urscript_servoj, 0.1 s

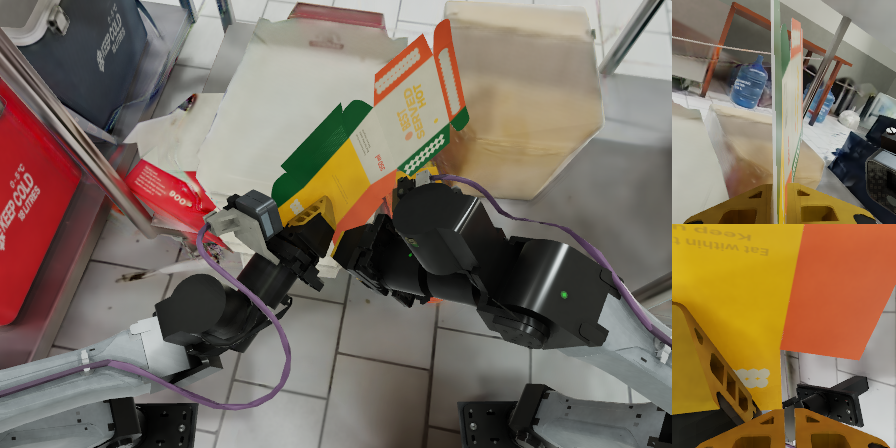R joints 59 72 86 -51 -2 82, 180 -24 348, 39 70 -60, -19 -58 -79, 0. L joints -68 71 48 33 -32 -20, 231 2 376, 81 -56 16, -57 -70 42, 2. Camera -34 -18 875, 43 0 -90, -1 -100 0
servoj([1.0243, 1.2603, 1.5050, -0.8866, -0.0283, 1.4336]) # right
rq_move(255) # right
servoj([-1.1787, 1.2326, 0.8465, 0.5700, -0.5609, -0.3422]) # left
rq_move(251) # left

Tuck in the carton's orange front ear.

servoj([1.0226, 1.2687, 1.5149, -1.0051, -0.0285, 1.4313]) # right
servoj([-1.1784, 1.2356, 0.8456, 0.5911, -0.5678, -0.3336]) # left
rq_move(255) # left
